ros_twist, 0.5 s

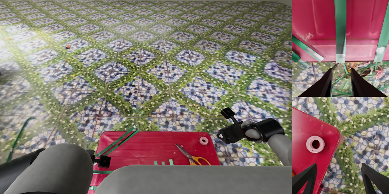R 425 -317 103, 40 17 -90, 41 -91 1, 65. L 277 316 41, -1 0 -100, -100 1 1, 26. Base. Camera 63 60 733, 69 1 -72, 1 -100 0

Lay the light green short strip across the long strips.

right_twist: {linear: {x: 0.000, y: 0.000, z: 0.000}, angular: {x: 0.00, y: 0.00, z: 0.00}}
right_gripper: {position: 0.066}
left_twist: {linear: {x: 0.008, y: 0.005, z: 0.003}, angular: {x: 0.05, y: -0.04, z: -0.05}}
left_gripper: {position: 0.027}
cmd_vel: {linear: {x: 0.000, y: 0.000}, angular: {z: 0.000}}
